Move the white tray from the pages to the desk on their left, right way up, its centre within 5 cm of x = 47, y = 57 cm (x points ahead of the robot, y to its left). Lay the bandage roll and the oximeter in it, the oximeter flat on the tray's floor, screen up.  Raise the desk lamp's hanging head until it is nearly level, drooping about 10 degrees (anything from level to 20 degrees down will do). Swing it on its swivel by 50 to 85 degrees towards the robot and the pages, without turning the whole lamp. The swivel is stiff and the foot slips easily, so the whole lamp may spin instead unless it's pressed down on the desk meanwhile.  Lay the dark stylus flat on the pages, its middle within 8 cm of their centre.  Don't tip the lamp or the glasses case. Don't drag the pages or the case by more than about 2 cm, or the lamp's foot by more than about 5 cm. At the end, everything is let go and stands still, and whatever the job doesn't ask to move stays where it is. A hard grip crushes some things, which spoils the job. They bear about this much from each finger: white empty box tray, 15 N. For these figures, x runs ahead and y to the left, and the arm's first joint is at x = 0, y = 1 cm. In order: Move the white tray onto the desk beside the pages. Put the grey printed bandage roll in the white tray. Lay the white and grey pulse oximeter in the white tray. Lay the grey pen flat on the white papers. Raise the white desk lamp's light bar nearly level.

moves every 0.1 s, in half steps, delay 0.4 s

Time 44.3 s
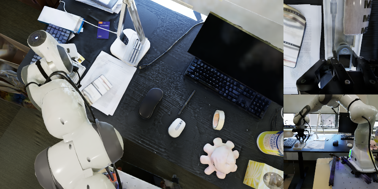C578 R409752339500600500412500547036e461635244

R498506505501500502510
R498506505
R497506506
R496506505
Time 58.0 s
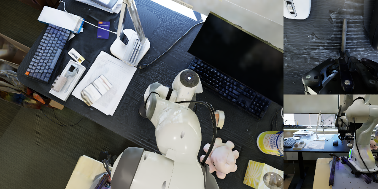C578 R540761305500600500417500556008e511611231

R501466502
R499436503
R468398512498484501493
R437372517496470502493
R401362526496452500493
R381362530497442499493
R366382533496434497493
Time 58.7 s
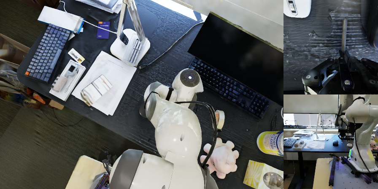C578 R540758306500600501417499556008e510609230

R362402533496430497493
R360434538495424496493
R359458546495420496493
R359486555495416496493
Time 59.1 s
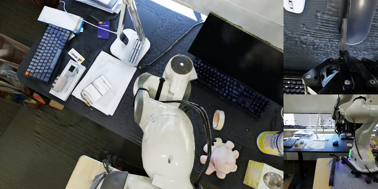C578 R526737313499600502408498539008e504599222

R359504563495416496493
R362532569494418497493
R363556575495420498493
R369588577495424498493
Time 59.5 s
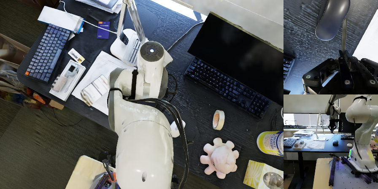C578 R502725318499600502400499504008e497595218

R374610579496428497493
R394618573496436497493
R408618570497442499493
R440608562500460500493
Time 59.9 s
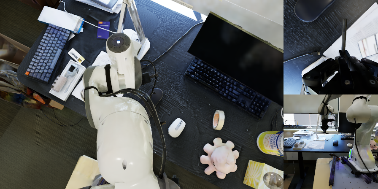C578 R482726323499600502405500469008e493598221

R465598554502476499493
R485582546502486499493
R495568539502490499493
R502556535504492498493
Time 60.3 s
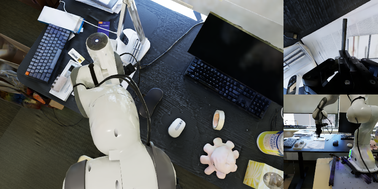C578 R462741329500600499421499438008e489610234

R503550532504494498493
R504540529503494496493
R503530528503494496493
R503522528503494496493
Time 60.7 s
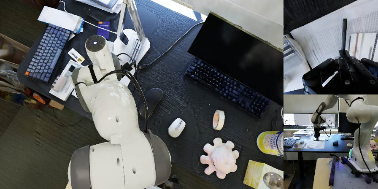C578 R459751332499600498425498434008e488618240

R502518526504494495493
R504516525504494495493
R505518522503494496493
R503516519503494496493
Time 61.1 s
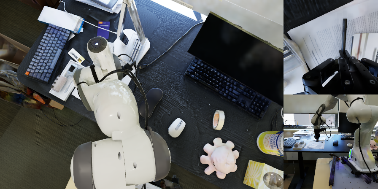C578 R459755333498600498425498434008e489620242

R501514515
R500508509
R500502504
hold
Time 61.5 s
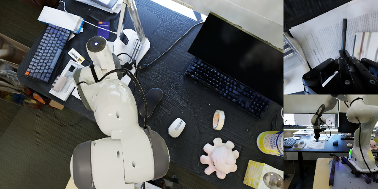C578 R459756334500600499426499433008e488621243

R502496499
R501496497
R502496495
R502496495
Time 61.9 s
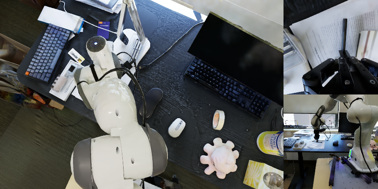C578 R459758336500600500427500432008e487624244

R502496495
R502496495
R502496495
R502496495
R502504495
R502512495
R502512495498502501521
R500512496500500500521
R498512496501500502520
R498510496501500502511
R498510496
